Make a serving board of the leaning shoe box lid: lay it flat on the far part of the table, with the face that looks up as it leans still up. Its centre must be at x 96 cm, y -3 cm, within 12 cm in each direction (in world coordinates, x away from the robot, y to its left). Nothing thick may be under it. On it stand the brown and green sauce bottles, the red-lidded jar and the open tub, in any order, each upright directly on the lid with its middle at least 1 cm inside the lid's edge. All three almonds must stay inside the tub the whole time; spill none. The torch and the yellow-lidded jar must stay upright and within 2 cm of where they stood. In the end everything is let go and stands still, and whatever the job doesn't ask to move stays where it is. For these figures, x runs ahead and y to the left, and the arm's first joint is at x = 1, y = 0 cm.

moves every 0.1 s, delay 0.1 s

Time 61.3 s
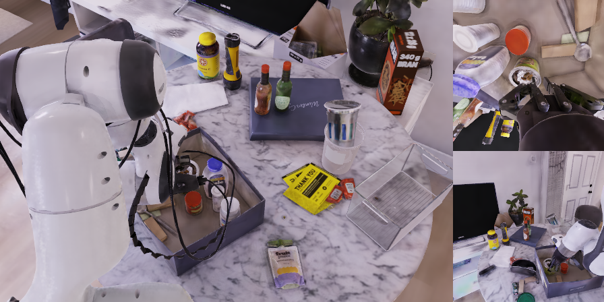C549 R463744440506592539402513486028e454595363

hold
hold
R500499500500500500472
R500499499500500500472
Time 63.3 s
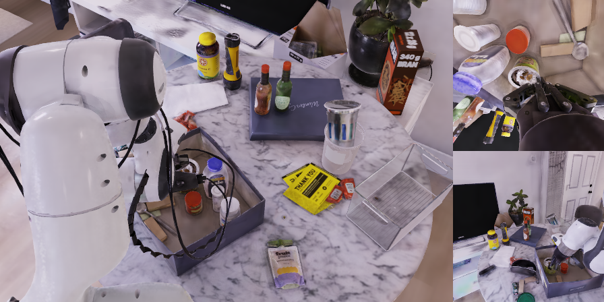C549 R463742440506592538402512487007e454593362

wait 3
R498494501
R498489501
R496473500
R494459497
R492440494
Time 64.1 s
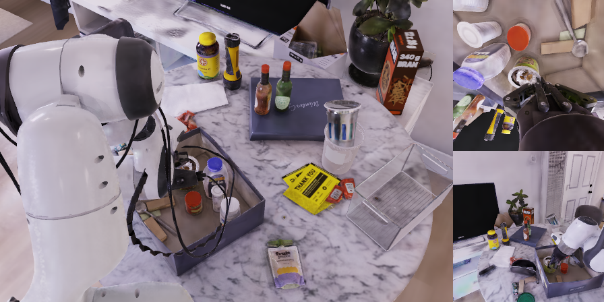C549 R463739441506592539402512487007e454591359

R490425492
R496421493500502501494
R501423495500502502494
R515439503499504502494
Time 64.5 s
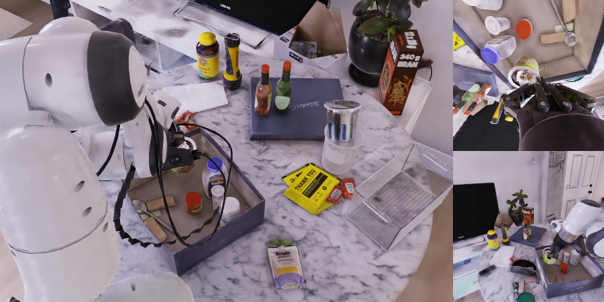C549 R462719442508591540402514487007e452580346

R529455512499505502494
R546475525499506501494
R560488537500507500494
R568499546500507499494
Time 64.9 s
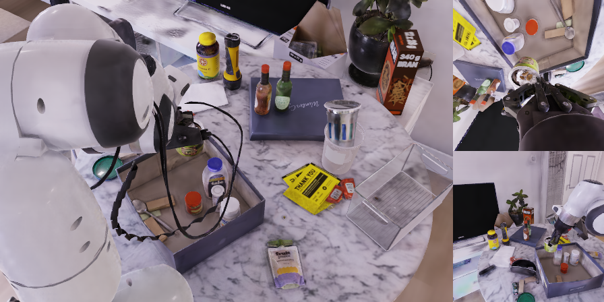C549 R471705444508592539401511492007e456574335

R570508552500507499494
R569515556499507499494
R568520559499507500494
R567523561499507500494
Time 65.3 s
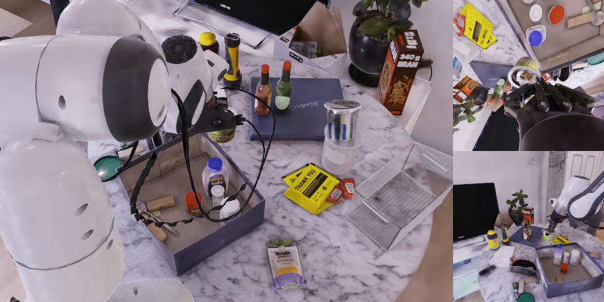C549 R492703455511592538401512500007e460578342

R567524562500507500494
R567526562500507500494
R567527562500507501494
R568529562501507501494
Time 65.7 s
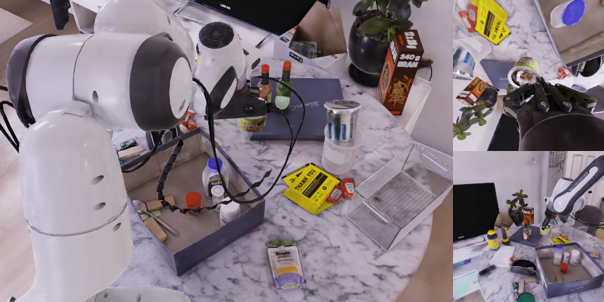C549 R513706467515592536401513508007e465586354

R568530562501506502494
R568532562501506502494
R568533563501506502494
R563537560502506502494
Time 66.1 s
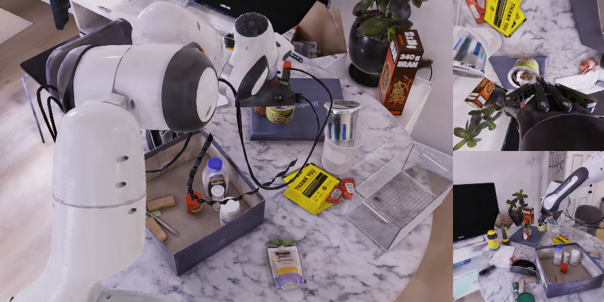C549 R533710480518592534402514514007e473599366

R557542557502506502494
R541553547503505503494
R529561539503504503494
R515563530503503503494
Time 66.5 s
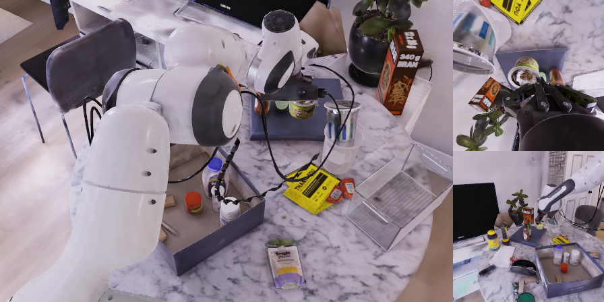C549 R550718490520592533403515518007e481617374

R507559523503502503494
R502547518503502503494
R501535515504502503494
R502523513504503503494
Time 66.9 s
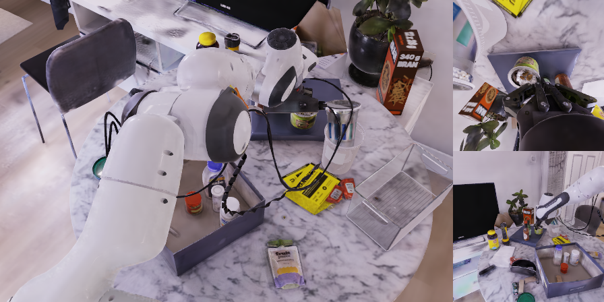C549 R552732494520593532403515518007e485630378

R503515511504503503494
R503512510504503503494
R502511508504502503494
R501512507503502503494
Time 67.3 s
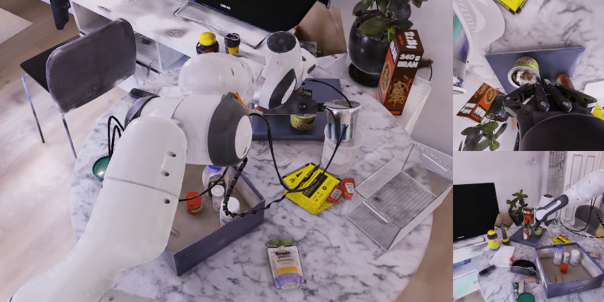C549 R552734495521592532403515519007e486633378

R500513506503502503494
R501512505503502502494
R501509504
R501504504
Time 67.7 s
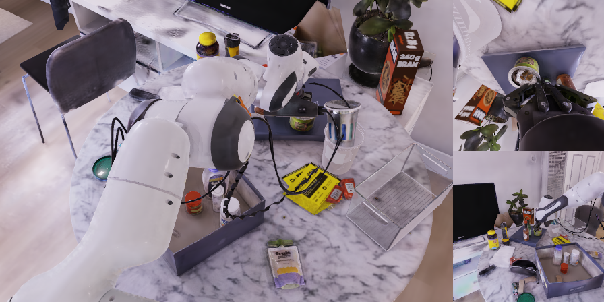C549 R552737496519592534403513520007e486635378

R500500503
hold
hold
hold
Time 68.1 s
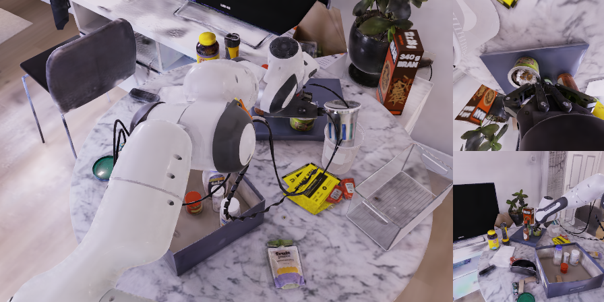C549 R553737497519592535403512521007e487637378

hold
hold
R499500498499500500516
R499500498499500500516
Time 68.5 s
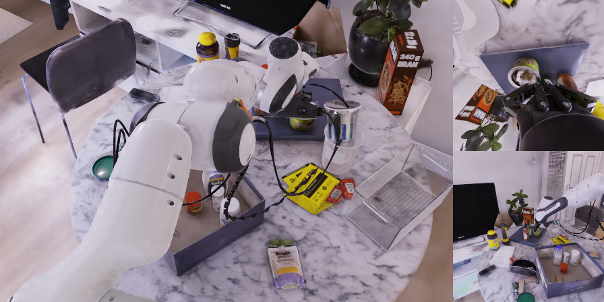C549 R553737497519592535403512521007e487637378

R498494496499500500515
R497488494499500500505
R492474486
R487460479499502501500
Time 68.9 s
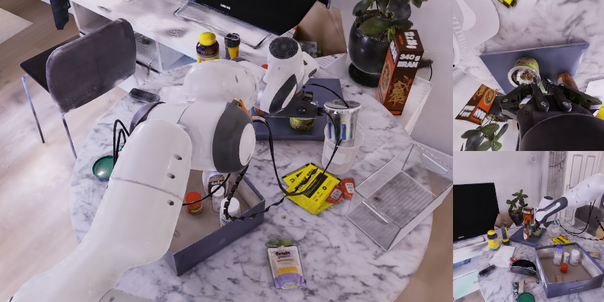C549 R553737497519591536403512521023e486636378

R473455464498507502500
R460455450497511503500
R445461434497517504510
R435467422496522505510
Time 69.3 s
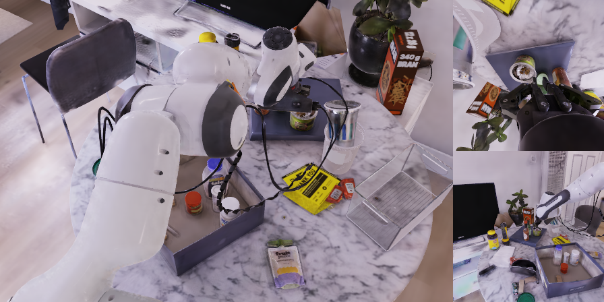C549 R548726494521591536405511528024e481623376

R430472413496525506512
R428474408497526507505
R429477406498526507511
R430481406498526507506
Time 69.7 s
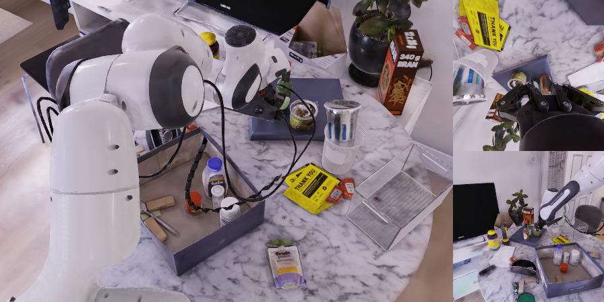C549 R529720477525592529413508549038e465604370

R431485407498526506511
R431489409498526506505
R431494411498526506510
R431498413499526507506
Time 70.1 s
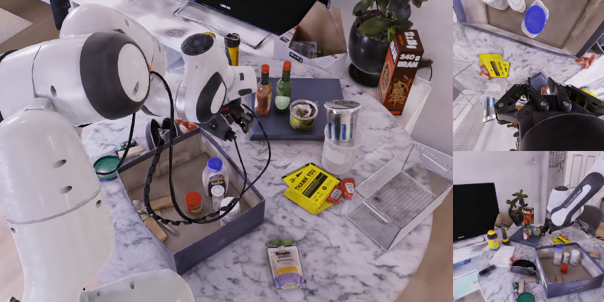C549 R509716456527594521429505571049e449590358

R433503415499526507511
R433507417499526508506
R438510423499524508509
R443511428498522507500
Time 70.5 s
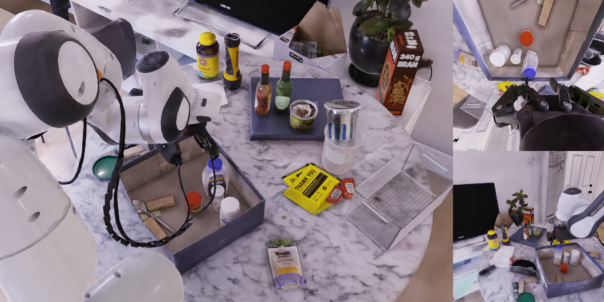C549 R489717436528595515450501587061e438583345

R457515441498518506505
R469519452498514506500
R485521467498509505500
R496520480499506504500
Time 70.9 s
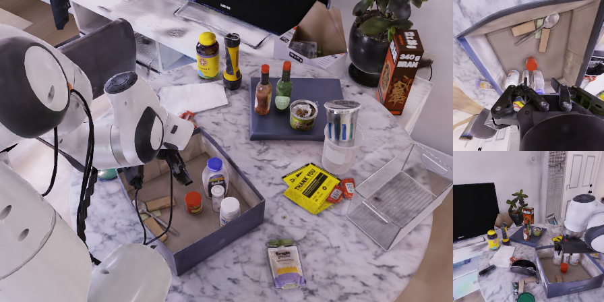C549 R476722422527596510466500594066e432580338

R499514488499503504500
R501508493499502503500
R502504494
R500502495
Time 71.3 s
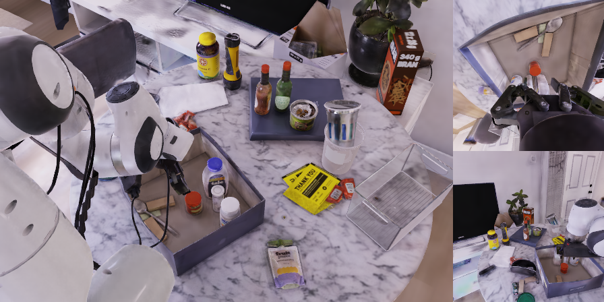C549 R475726419525596508469500595066e433581339

R499501496
R499501496
R499501496
R500501496
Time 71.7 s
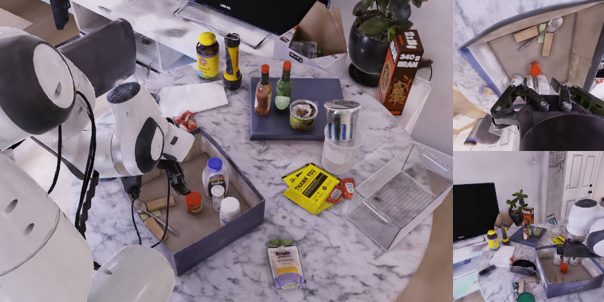C549 R475727419525597508470500595066e433581339

R499500496
R499499497
R498499498
R498499499
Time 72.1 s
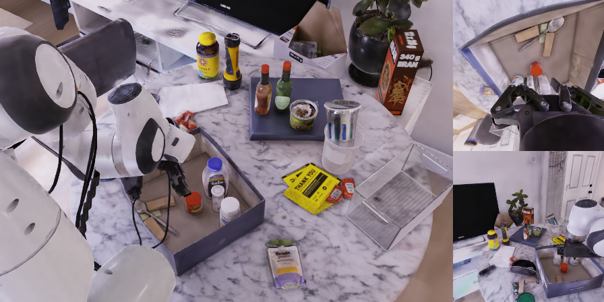C549 R475727418525597508470500595066e434581339

hold
hold
hold
hold
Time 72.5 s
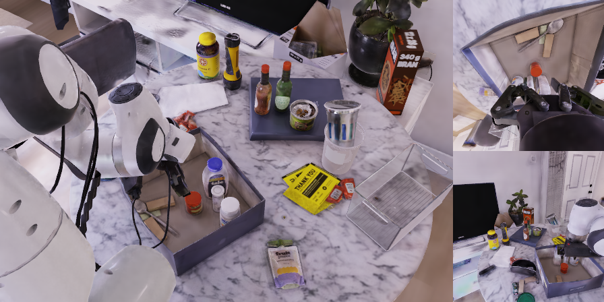C549 R475727418523597508469500595066e435580339

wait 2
R501505500
R502510501
R505523503
R508533506
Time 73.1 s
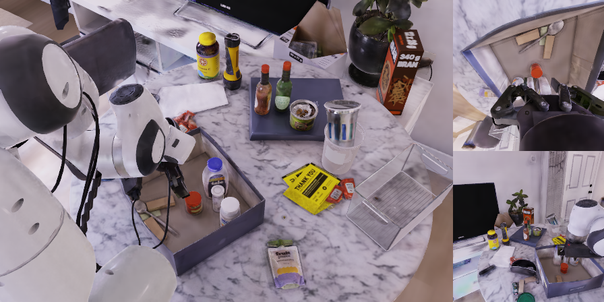C549 R474728417522597507470500595066e435581340

R513542508
R517549510500500496500
R518551510500500495500
R517551510499500495500
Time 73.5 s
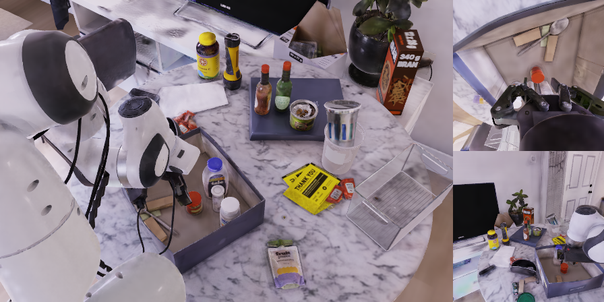C549 R476737418520598508470498595066e437585348

R514544509499500496500
R512536508499500497500
R508525507
R506517506
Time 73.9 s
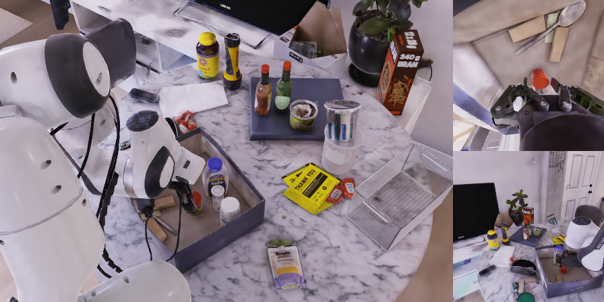C549 R479747419522597508470499595066e438592357

R504512505500499498460
R503510504500499498460
R503510502500499498460
R503510502499500498460
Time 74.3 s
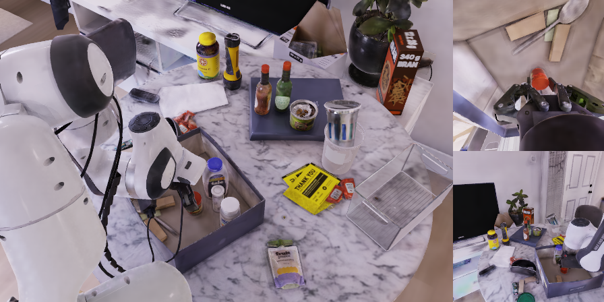C549 R479748420522597508470499595048e438593359

R503510501499500498460
R503510500499500498460
R503510499499500498460
R503510498
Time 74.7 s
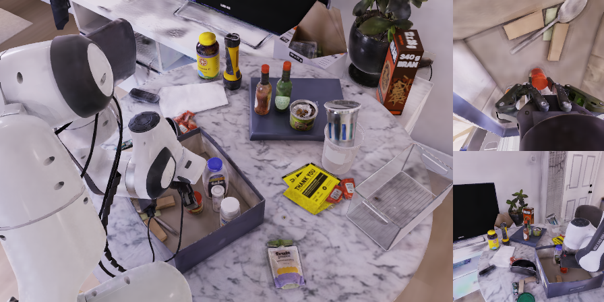C549 R479748421522597509470498595044e438594359

R503510497
R503510497
R502510497
R502506497
R502502497
R502502497
R502502497
R502502497
R502502497
R502502497
R501502497
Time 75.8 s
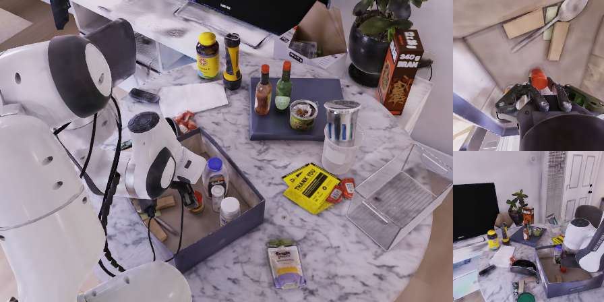C549 R480748421523597509469498595044e437594359

R501502497
R501502497
R501502497
R500502497
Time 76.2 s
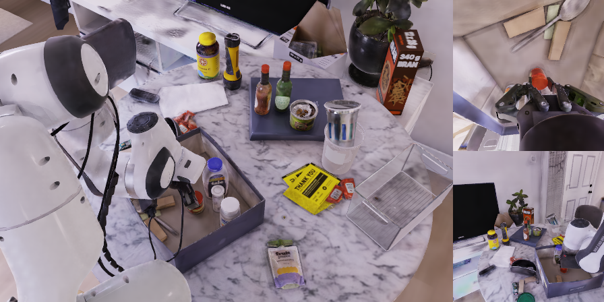C549 R480748421524597509469499595044e436594359

R500502497
R499502497
R499502497
R498496497
R498490496
R496474496
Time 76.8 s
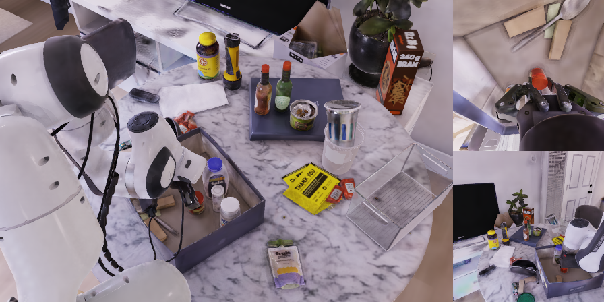C549 R481748420524597508469500595044e436594358

R493457497
R489433498
R483415495501499503490
R481411500501496506490
